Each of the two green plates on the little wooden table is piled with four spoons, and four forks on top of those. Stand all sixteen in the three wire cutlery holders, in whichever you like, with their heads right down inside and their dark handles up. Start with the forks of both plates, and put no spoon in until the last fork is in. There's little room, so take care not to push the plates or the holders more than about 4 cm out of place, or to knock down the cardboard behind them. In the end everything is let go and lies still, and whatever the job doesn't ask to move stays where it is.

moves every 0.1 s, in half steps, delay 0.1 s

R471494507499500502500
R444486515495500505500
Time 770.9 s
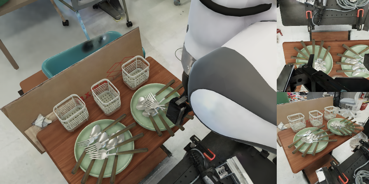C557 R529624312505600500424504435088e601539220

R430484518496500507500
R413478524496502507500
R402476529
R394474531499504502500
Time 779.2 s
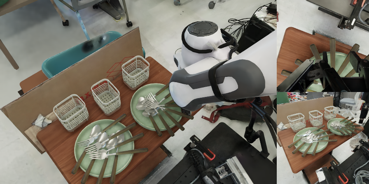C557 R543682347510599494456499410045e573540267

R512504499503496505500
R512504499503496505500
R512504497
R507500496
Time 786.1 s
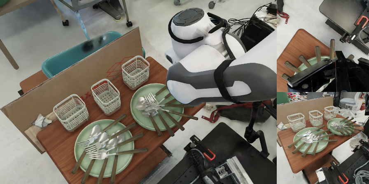C557 R546668348527596496483501402000e575538262

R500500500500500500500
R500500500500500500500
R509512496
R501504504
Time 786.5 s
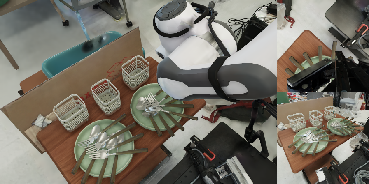C557 R545663349535594498490502401001e574538261

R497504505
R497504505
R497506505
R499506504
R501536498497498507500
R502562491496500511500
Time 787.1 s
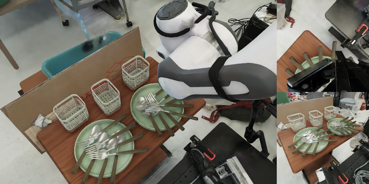C557 R545663349534594498490502401001e574538261

R504564491496500511500
R501566494497508523500
R496560499500514535500
R495556503503518538540
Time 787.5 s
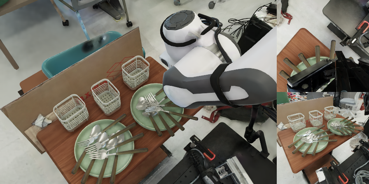C557 R546671347528596498487501401001e574538262

R499550504504518534540
R499544502504516528540
R495532503503512520532
R495528503501506512523
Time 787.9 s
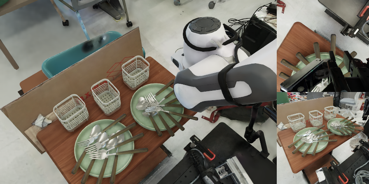C557 R546677347512599498478501403027e575538263

R495526505500502508514
R496528507499500506500
R498530509
R498530509
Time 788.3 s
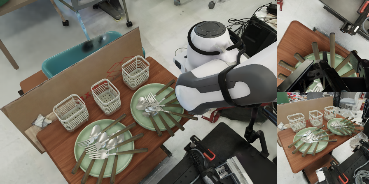C557 R545679347509600498475500403046e575539264

R498530509
R498524509
R498520509
R498514509
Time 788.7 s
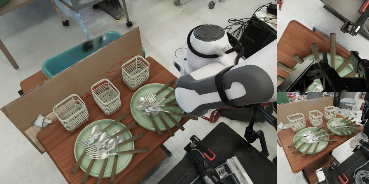C557 R545682347509600498475500403046e574539266

R498512509
R498510509
R498510509
R500510508
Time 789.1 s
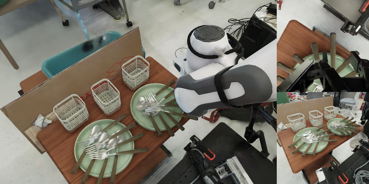C557 R545682347508600498475500403046e574539266

R501508506
R501504506
R499500504
R497498505
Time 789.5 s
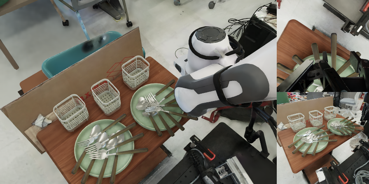C557 R545684347507600498476499403046e573540267

R497496505
hold
hold
hold
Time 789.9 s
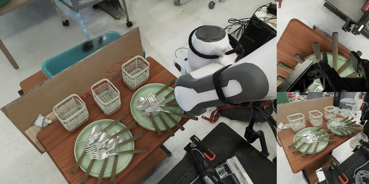C557 R545683348507600498476500403046e573540267

hold
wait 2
R508526498498498499490
R512548499497496497490
R515558501497496497493
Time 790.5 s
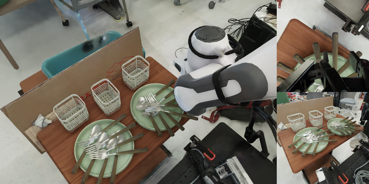C557 R545685347507600497476499403039e573540268

R511562504
R508556508
R504546509
R502534510
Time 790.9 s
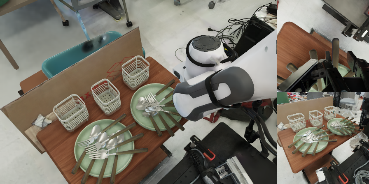C557 R547693347509599496478498403035e570543274

R500526508
R500522508
R499520506
R499516506
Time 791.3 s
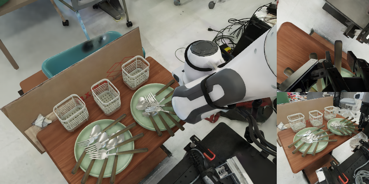C557 R547697347509599496478498403035e568545277

R498516500
R497514497
R497512497
R495508497
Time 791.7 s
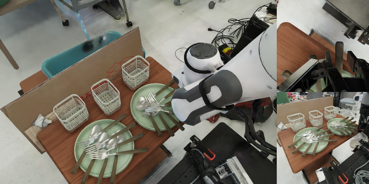C557 R547699347510599496478498403035e567546279

R495504497
R495502497
R495502497
R495502497
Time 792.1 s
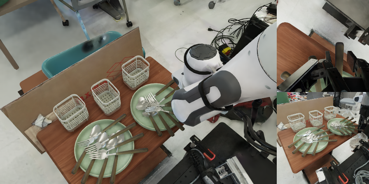C557 R547700347510599496478498403035e567546279

R495502497
R497500495
R499500494
R501500496
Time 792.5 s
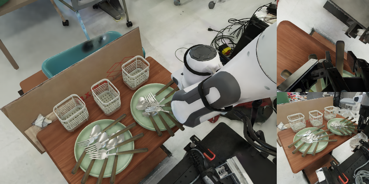C557 R547700347509600497478499402035e567546279

R501498498
hold
hold
hold
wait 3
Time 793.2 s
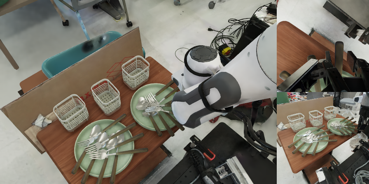C557 R547701347509600497478499402035e567546279

hold
hold
hold
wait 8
R502500500500500500465
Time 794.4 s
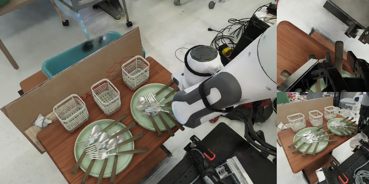C557 R547700347509600497478499402035e567546279

R502498500502500500465
R502498500502500500468
R500498500502500500478
R500498502502500500487
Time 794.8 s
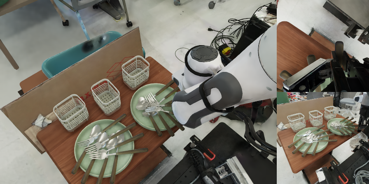C557 R547700346509600497478499403014e567546279

R500498502502500500487
R502478501502500500487
R504456501
R508418500500494498490
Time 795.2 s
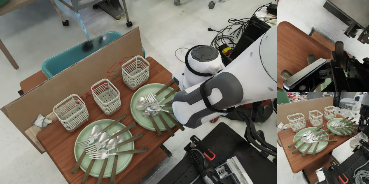C557 R547699347508600498477500403013e568545277

R514386497499490494490
R514374499496478482490
R511374504496468474490
R501384512496464466490
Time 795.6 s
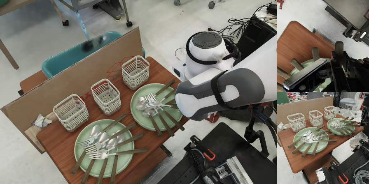C557 R548685347512599498484500401013e572541269

R486396520495462462490
R474406531497462460490
R466414539498462457490
R463418545502464456490
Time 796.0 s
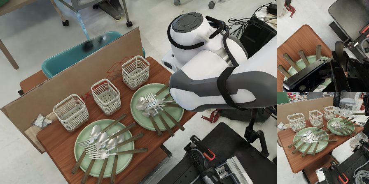C557 R547669349530595502504501400013e575538261

R460422548503464458490
R455426554505464458490
R452430556507464457490
R449436561507462457490
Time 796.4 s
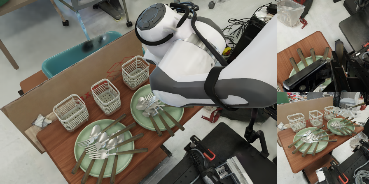C557 R542656354547587513523502403013e572538260

R445438562508462457490
R443442565508460457490
R439442565509460459490
R438446568511460458490
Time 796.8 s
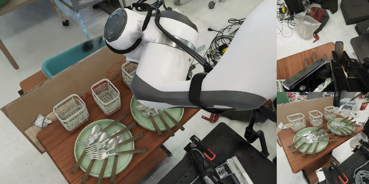C557 R536645361558575530542504409013e568539261

R436446568513462460490
R432452569515462459490
R430456570516462461490
R427462573518462463490
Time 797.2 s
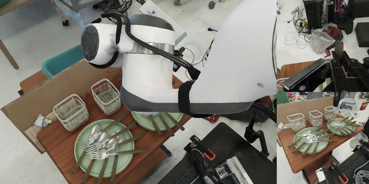C557 R528635370562560550560504420013e564540263

R425468573520462462490
R423476575522464464490
R419484576523464466490
R415494577526466469490
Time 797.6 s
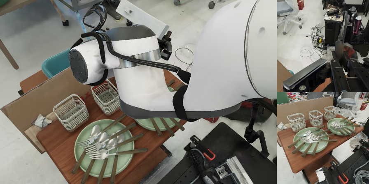C557 R519629380558542570576503435014e560542265

R414502580529466473490
R415512577529468477490
R420516572528470481490
R431520563523476484490
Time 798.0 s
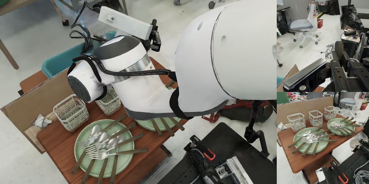C557 R509626390548523584587500450014e555546269

R441522555516484490490
R447522547513490493490
R452520542509494496490
R457520537507496496490
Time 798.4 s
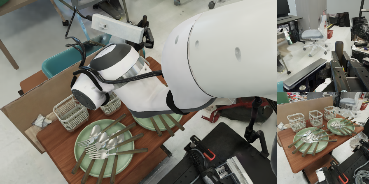C557 R502628396541513590591500458014e550549273

R466524530505498497490
R473528525505498497490
R476530522
R479526517
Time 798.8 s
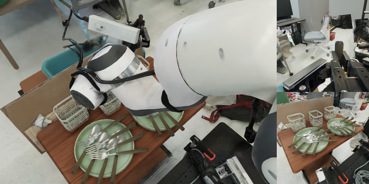C557 R500629398540511591592501460014e548551275

R481526515
R483524514
R482520512
R484518512
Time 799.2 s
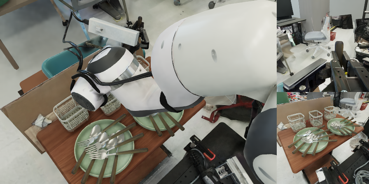C557 R499631398539511591592501460014e547552276

R484514512
R484512512
R485512514
R485512514
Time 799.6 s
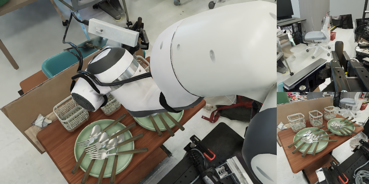C557 R499632399539511591592501460014e546553276

R486512511
R492510508
R495504505
hold
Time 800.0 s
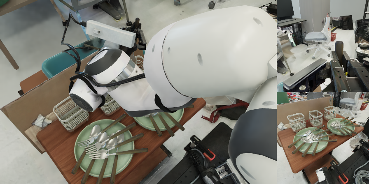C557 R497634400539510591592500460014e544555277

R502494500
R503494497
R503496495
R503498495
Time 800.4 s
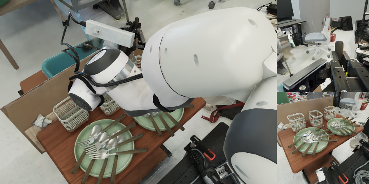C557 R497634401540509591592500460013e543556277

R503498495
R500524490507500496490
R494550485517500492490
R494580485517500492490
R493600487511500495490
R497596495507500496490
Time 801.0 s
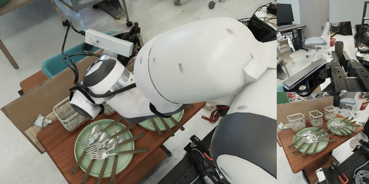C557 R496639399540503592592500460013e540559279

R497560503
R496544509
R494536510
R496536507
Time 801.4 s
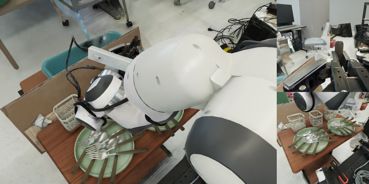C557 R496650397540500592592499460013e535565281

R495532505
R497530505
R497526505
R497526507
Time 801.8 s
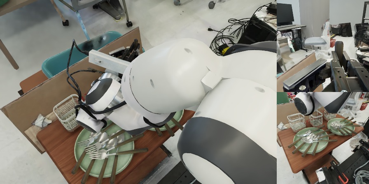C557 R496654397540500592592500460013e533567282

R497522507
R499522502
R500522500
R500518498
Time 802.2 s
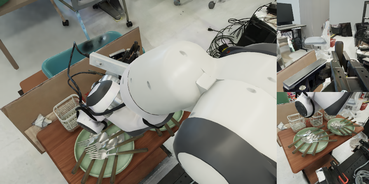C557 R496657397540500592592500460013e532569283

R500514500
R500510502
R500508502
R500506502
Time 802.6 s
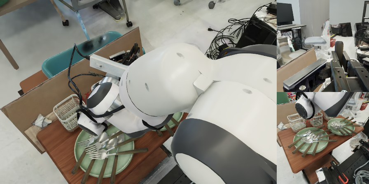C557 R496658397540500592592500460013e532570283

R500506502
R499504502
hold
hold
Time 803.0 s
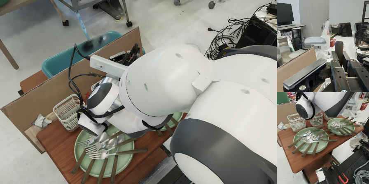C557 R496659397540500592592500460013e532570283

hold
hold
hold
hold
R500500500498500500517
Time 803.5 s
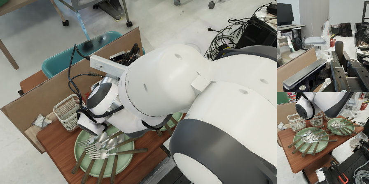C557 R496659397540500592592500460013e531570283

R500498500498500500517
R500498498498500500517
R500496498498500500508
R495472481
